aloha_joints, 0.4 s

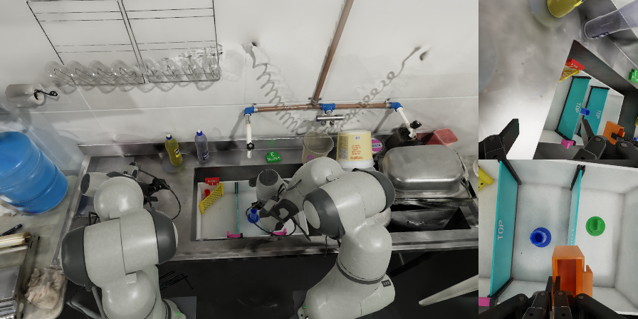R joints 13 17 7 -146 -29 166 40, 431 -134 23, 11 -7 -99, 11 -99 8, 4. L joints 85 -15 -71 -148 -71 128 43, 461 313 164, 31 -51 -80, 32 -74 60, 79. Camera -122 16 1250, 56 -3 -83, -5 -100 0
[1.488, -0.260, -1.239, -2.590, -1.237, 2.231, 0.742, 0.90, 0.229, 0.300, 0.114, -2.542, -0.507, 2.894, 0.691, 0.05]

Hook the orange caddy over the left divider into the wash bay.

[1.488, -0.260, -1.239, -2.590, -1.237, 2.231, 0.742, 0.91, 0.268, 0.332, 0.172, -2.446, -0.431, 2.818, 0.740, 0.00]
